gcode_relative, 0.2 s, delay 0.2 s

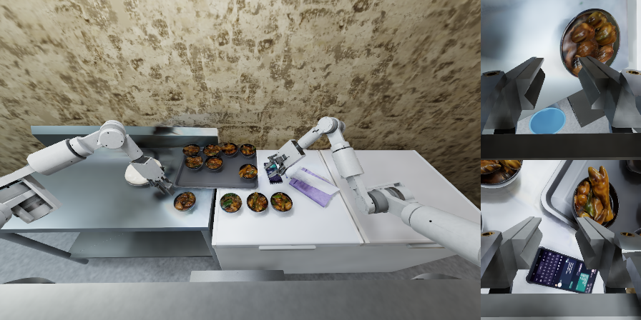R 644 -164 131, 7 48 -87, 84 44 31, 36. L 531 329 118, -9 -24 -97, -34 -91 26, 36. Base. Camera 110 -2 783, 68 -1 -73, -1 -100 1

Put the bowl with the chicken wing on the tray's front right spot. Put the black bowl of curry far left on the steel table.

T1 G91 G1 X0.2 Y-53.2 Z8.1 A0.0 B-0.1 C-0.5 S72.3
T2 G91 G1 X-13.2 Y14.4 Z10.2 A0.0 B0.0 C0.0 S72.7
